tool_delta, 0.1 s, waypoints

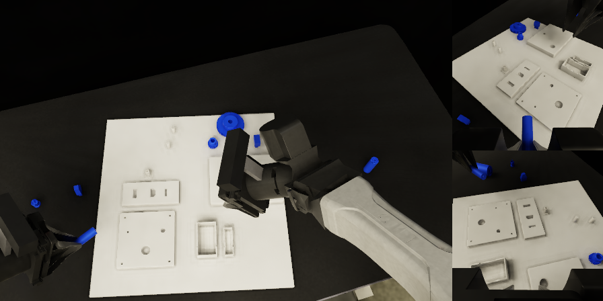R 7 690 240, -76 63 13, 17 0 99, 32. L -275 691 152, 65 54 53, 65 -4 -75, 12. Camera 777, 0 90 44, 100 0 0

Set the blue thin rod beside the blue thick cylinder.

R500541486469506520501 L485466464515507497488
